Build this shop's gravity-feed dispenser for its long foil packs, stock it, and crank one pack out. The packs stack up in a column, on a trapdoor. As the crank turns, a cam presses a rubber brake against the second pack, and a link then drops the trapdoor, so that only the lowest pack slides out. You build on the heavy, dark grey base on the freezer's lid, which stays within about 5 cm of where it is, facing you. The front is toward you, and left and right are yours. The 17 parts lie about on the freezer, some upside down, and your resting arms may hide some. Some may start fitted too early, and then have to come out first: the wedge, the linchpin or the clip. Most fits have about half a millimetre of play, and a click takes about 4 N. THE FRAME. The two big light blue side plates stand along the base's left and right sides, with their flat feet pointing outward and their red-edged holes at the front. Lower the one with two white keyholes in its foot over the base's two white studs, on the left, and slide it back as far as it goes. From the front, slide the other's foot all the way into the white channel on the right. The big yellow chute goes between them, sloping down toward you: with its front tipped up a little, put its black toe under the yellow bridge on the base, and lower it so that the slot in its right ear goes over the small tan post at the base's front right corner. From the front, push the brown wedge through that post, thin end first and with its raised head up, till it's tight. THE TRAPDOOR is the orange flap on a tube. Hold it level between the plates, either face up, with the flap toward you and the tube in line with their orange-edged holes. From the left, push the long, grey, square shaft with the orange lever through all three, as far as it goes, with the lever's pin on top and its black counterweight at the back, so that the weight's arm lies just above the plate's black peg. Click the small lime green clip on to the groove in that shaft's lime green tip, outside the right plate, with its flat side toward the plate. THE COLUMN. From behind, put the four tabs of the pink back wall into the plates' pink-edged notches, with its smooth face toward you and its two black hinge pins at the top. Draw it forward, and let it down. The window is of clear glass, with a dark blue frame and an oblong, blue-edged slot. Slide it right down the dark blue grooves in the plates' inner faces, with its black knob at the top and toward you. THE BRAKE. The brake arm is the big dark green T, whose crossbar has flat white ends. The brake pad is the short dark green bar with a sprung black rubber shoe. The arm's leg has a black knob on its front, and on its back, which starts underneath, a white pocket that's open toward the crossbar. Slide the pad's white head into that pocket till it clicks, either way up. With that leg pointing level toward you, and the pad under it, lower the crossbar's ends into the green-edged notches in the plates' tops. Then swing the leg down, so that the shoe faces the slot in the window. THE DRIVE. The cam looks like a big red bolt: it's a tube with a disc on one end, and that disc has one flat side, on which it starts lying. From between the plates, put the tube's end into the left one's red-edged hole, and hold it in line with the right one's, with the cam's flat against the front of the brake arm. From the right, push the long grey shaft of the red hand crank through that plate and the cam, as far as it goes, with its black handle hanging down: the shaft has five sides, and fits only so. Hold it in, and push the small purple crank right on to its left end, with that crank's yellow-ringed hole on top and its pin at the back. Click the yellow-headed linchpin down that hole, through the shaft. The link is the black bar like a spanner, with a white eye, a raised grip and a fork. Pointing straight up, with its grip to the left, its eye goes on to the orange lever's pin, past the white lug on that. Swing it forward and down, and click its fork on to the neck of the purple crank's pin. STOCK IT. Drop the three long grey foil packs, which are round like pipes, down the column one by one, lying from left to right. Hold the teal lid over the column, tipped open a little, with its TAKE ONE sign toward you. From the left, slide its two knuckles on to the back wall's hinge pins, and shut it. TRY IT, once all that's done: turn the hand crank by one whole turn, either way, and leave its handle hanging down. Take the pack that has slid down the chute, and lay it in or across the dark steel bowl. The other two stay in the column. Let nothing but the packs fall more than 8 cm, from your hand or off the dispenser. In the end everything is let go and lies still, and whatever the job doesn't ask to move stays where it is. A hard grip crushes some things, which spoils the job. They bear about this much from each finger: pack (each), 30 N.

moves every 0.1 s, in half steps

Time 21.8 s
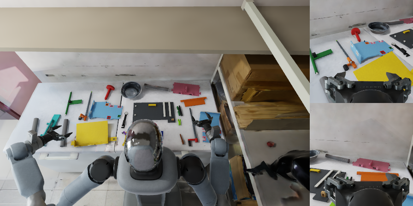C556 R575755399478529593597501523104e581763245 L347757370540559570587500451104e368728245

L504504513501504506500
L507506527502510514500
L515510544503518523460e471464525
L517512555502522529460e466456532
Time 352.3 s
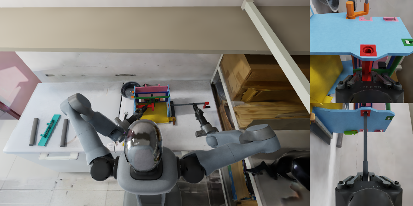C556 R569754418469501595499400500015e620674315 L485754414567500574500400500022e392674363

R486500500498500502490
R488500500
R494498499e503506494
hold
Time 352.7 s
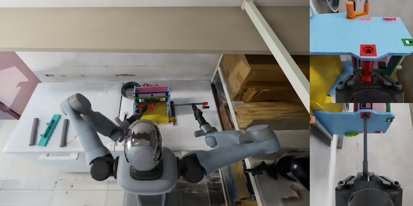C556 R567754418469502595499400502015e621674315 L485754414567500574500400500022e392674363

hold
hold
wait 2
R482500500
R462498497
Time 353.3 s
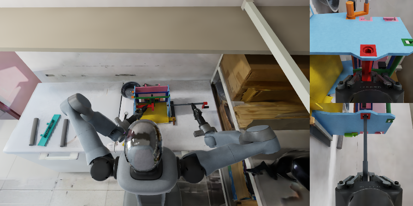C556 R565753418469502595499400501015e621675314 L485754414567500574500400500022e392674363

R450498496
R452500498
R452502498
R452500496e507532507
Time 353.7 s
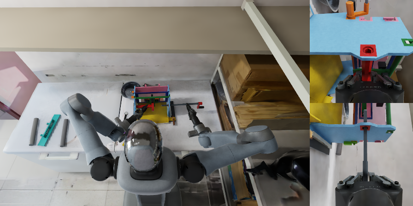C556 R555753418469502595499400501015e622679316 L485754414567500574500400500022e392674363

R470500496e506522503
R474498497
R472500498
R470500498
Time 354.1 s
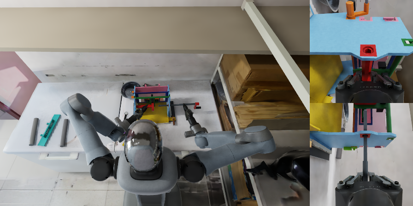C556 R551754417470502595499400501015e622682317 L485754414567500574500400500022e392674363

R482500500
R484498500
R484498500
R480498497
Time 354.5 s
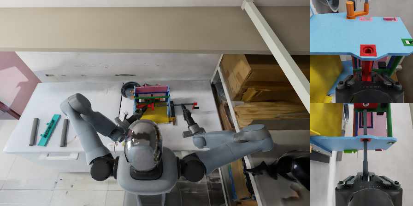C556 R547754417470502595499400502015e622683320 L485754414567500574500400500022e392674363

R482498500
R482498500
R482498500
R488498498e491498521
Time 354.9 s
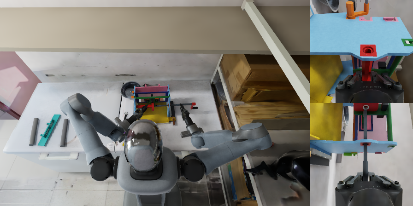C556 R544754417470502595499400502015e621684322 L485754414567500574500400500022e392674363

R494498499e492496515
hold
hold
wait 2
R494498499
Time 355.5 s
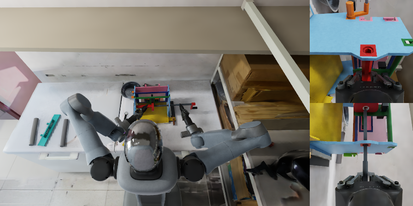C556 R543754417469502595499400502015e620683324 L485754414567500574500400500022e392674363

R488498498
R484500500
R484500500
R484500498502500502490
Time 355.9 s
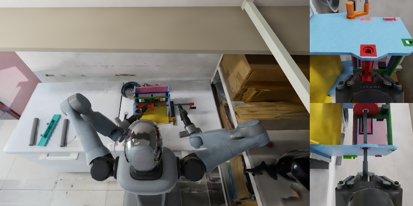C556 R541754417469501595500400501015e619684326 L485754414567500574500400500022e392674363

R484500498
R484500498e489498525
R486498500e487494525
R484498498
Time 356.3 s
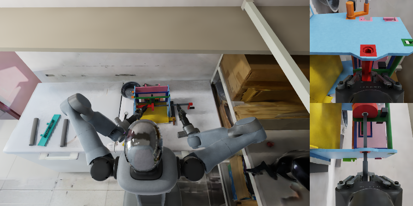C556 R538754417470501595500400501015e617684330 L485754414567500574500400500022e392674363

R484498498
R490500499
R496500499
hold
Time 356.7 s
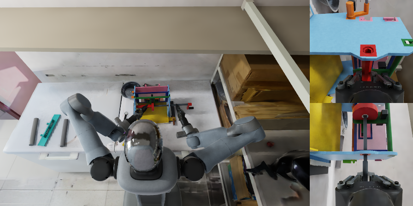C556 R537754417469501595500400501015e617685332 L485754414567500574500400500022e392674363

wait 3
L500500500500500500514
L500500500500500500505
hold
hold
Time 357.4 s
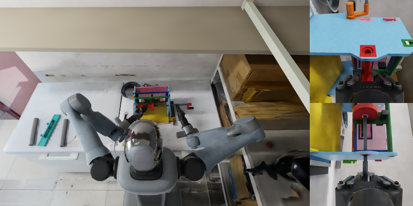C556 R536754416469501595500400501015e617685332 L485754414567500574500400500028e392674363

hold
hold
R496498499
R492498499
R490498499
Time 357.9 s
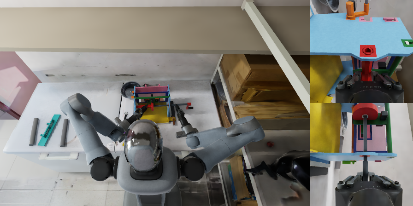C556 R536753417469501595500400501015e617685332 L485754414567500574500400500027e392674363

R490500499
R488500498
R486500498
R488500498
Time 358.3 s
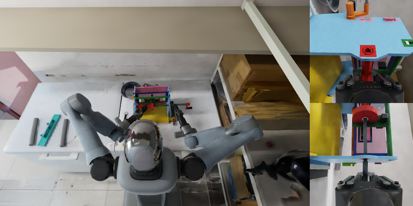C556 R533753416469501595500400501015e616686334 L485754414567500574500400500027e392674363

R490500499e490496515
R488500498e490496517
R490500499
R490500499 Le509496505
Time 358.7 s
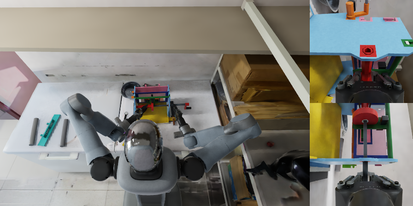C556 R532754416469501595500400501015e614686337 L484754414567499574499400500027e392674363

R486498498 Le509496505
R488498498
R490498499
R488498498
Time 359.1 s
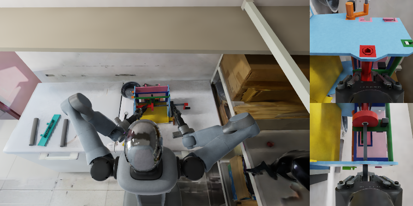C556 R530754416469501595500400501015e614687338 L485753414567499574499400500027e393673363

R490498499
R494498499
hold
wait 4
R500498500500500500514 L500500500500500500507
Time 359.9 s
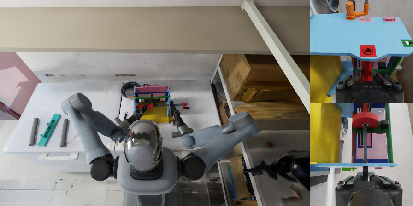C556 R528753416469501595500400501015e613687339 L485754414567499574500400500028e393673363

R500498500500500500512 L500500500500500500507
R500500500500500500509 L500500500500500500505
hold
R502504500
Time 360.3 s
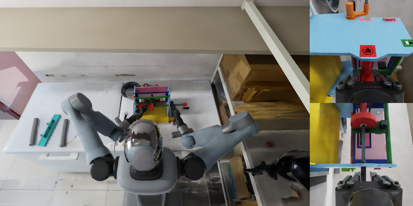C556 R528753416469500595501400500025e613687339 L485754414567499574500400500033e393673363

hold
R502504500
R503502494 L493498491
R503502488500500500500 L484498482
R512502467 L472500468
R518500450 L463502461
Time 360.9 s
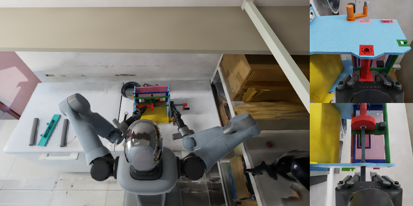C556 R529752412469500595500400500025e615687337 L481753410568499574499400499033e391672362

R525524461490502501500 L461502457
R531546478482502502500 L461500457
R536556482478502499518e514482468 L473504470494498499500
R540560483474502499518 L484508484488496498500
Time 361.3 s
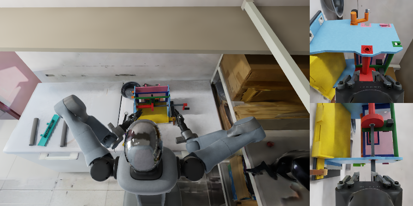C556 R535762406469512594501401513035e617684331 L474754403567501574499400502033e387671358

R536552486476502499513 L491504491488498498500
R538548489474504497500 L482510484478496497500
R544556485468504496500 L473514476470494496500
R532534490480504497500 L480508481480496497500
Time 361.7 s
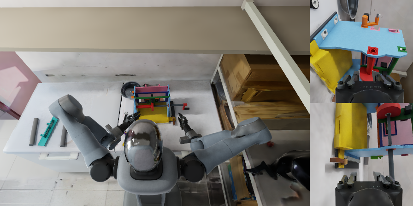C556 R543772404471530591499405531043e617676326 L470756399565512575497402518033e386664353

R535530494478506497500e482450502 L474508483478496497500
R543544491466506496500e471430502 L458514479468494496500e508440465
R551532498467506494500 L445504487467490494500e516426454
R554524501466508496500 L440502496467492492500
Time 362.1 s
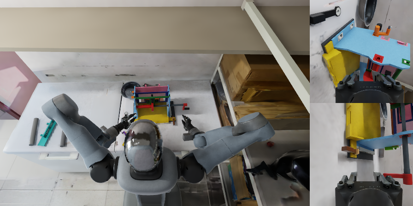C556 R552780402476552582499415553043e612663325 L461759396562526574491409540033e388652345

R558514501467508494500 L446486515469494490500
R562506504469508494500 L449472534473492491500
R564498504469508494500 L469450536479496489500e538426436
R568494505467508494500 L482444532481498488500
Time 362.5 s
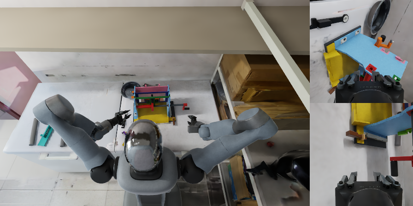C556 R563782401482572567500432573043e603647321 L453752401562536569481421558033e394637332

R565482514468506496500e463446471 L493434523481498488500
R561472524470506496500e469458476 L500430516481498488500e519450412
R548456534474504499500 L505422505483498488500e477466382
R533444540474502501500 L508412499484498484500
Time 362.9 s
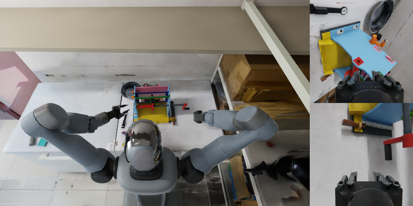C556 R573777404484587548502452588043e595638317 L452738403564541565472433569033e397628313

R521432541476500501500 L511404489482500482500
R511422542476498501500 L508402483482498482500e481494377
R495416538475496503500 L507398477482498480500e486502375
R483410536475494505500e480494516 L504398470480498479500
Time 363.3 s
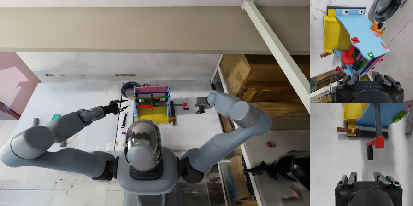C556 R573761410481594528501472596043e587633319 L454719399570540559462451578033e394626290

R476422529477494507500e487500521 L494452481487498490500
R472430529479496507500 L489510493492498501500e454528478
R475440521481496504500 L491538493488498500500e434540494
R463448522481494506500 L495542489486500498529
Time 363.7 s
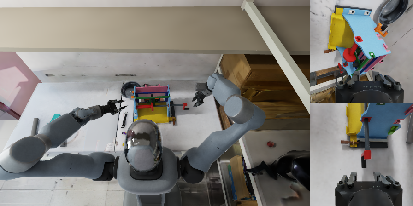C556 R566747413476596511498488599043e583633325 L452719397569544557459458581037e388631283

R451458518477494507500 L488560484482500500529
R453466520481494506500 L484564486482498500520e452534516
R478482515492498503500e497514526 L482564486482498500506e442542511
R497496508e507508507 L484560484484500498500
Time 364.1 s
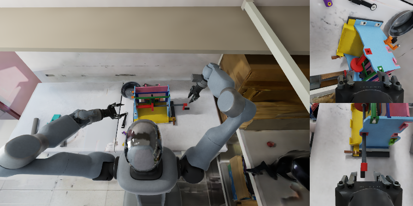C556 R559742416473596500495498600043e580635333 L449732393569551552459469585062e380636287

L482560486484498500500
L480562481482498500500
L478566479482498500500e469526520
L480562481484498500500e467530518
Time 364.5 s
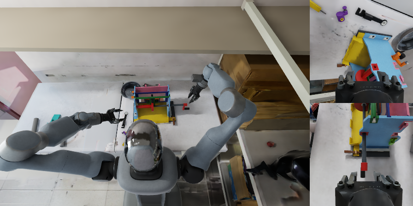C556 R559742416473596500495498600043e580635333 L445745390568557546457479588062e376639292

L482558480484498498500
L479564477484498500500
L480562479484498500500
L481560477484498500500
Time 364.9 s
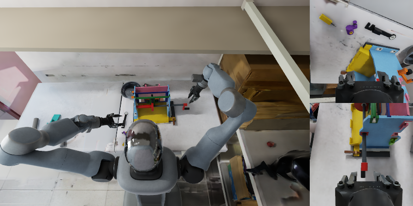C556 R559742416472596500495499600043e580635333 L441757386568561541456489589062e373643297

L477564475482498500500
L479560475484496500500
L479560475486496500500
L479560473484498500500
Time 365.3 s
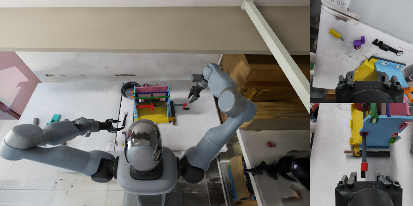C556 R559742416472596500495499600043e580635333 L437769381567565535454499589062e370646302

L479556475484498500500
L488534486492498499500
L490528487494498499500
L490528485492498499500
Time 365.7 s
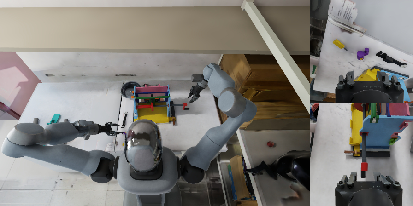C556 R559742416472596500495499600043e580635333 L435775378567567532453504588062e368649306

L490528485492498501500
Re490496503 L491524489494500501500
Re490494503 L493520491
L495516491496500499500
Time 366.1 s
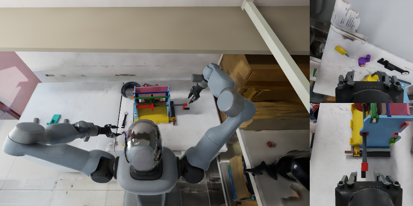C556 R559742416472596500495499600043e579635333 L433780375566569530453507588062e367651307

L497514492
L497514494496498499500
L495514493
L495514493496500499500
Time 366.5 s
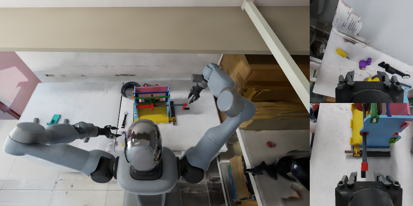C556 R559742416472596500495499600043e579635333 L432782374566569529452509587062e366652308

L497510494
L498506498
hold
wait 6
R494520501496500499500
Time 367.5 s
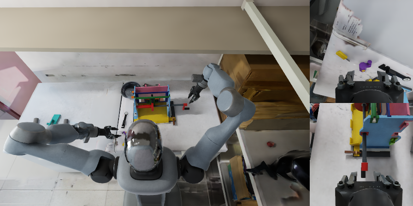C556 R559742416472596499495499600043e579635334 L431784374566569528452510587062e365653309

R490538501494500499500
R488544498492500499500
R490532499494500497500
R492524501
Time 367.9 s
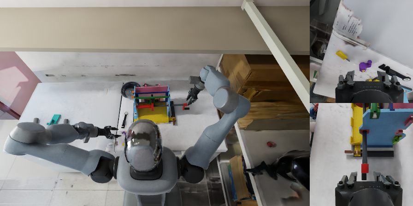C556 R557749416473596496495503600043e577637338 L431784374566569528452510587062e365654309

R494520499
R495520495
R495518495
R494518497
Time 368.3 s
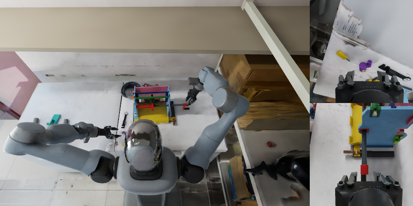C556 R556752416474596496495503600043e577637339 L431784374566569528452510587062e365654309

R496512498
R497512496
R496514498
R497512496
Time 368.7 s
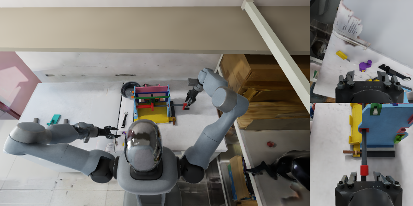C556 R555754416474596496495503600043e577638340 L431784374566569528452510587062e365654309

R497506496e510506501
R498504498e510506499
R498504498500500502460
R501504496498500502460
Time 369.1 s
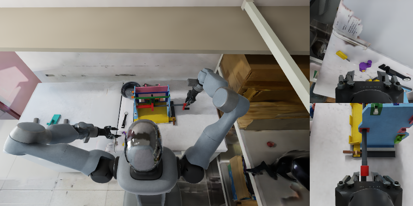C556 R555755416474596496495503600027e578639340 L431784374566569528452510587062e365654309

R498502498498500500469
R498502498500500500478
R500502498500500500478
R500502498500500500478
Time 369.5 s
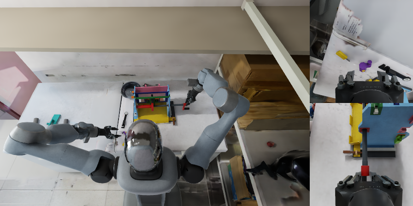C556 R555755416474596496495503600023e578639340 L431784374566569528452510587062e365654309

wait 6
R500498500504500501490
R500496500510502499490
R500498500508502501490
hold
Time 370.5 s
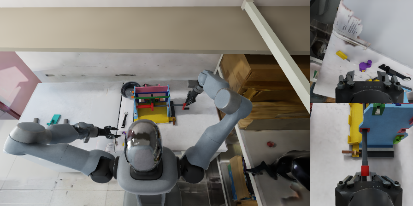C556 R555755416474596500496499600023e579637338 L431784374566569528452510587062e365654309

R494498501
R486498502
R480498501
R474498501
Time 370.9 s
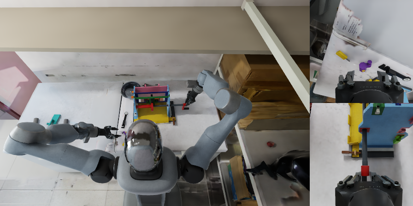C556 R555755416475597500497499600023e578637337 L431784374566569528452510587062e365654309

R470498500
R464498501
R460498501
R466498500
